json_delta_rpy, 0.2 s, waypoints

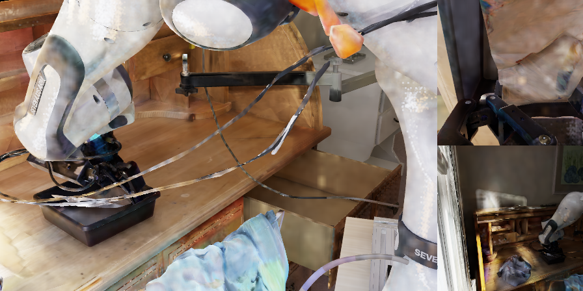R 539 -159 207, -18 -32 -93, 94 -35 -7, 73. Camera 108 661 715, 26 -88 -40, -96 -28 0

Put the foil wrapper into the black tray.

{"arm": {"position": {"x": 11.1, "y": 5.6, "z": -5.1}, "rotation": {"roll": 1.6, "pitch": -2.0, "yaw": -0.4}, "grip": 0.38}}
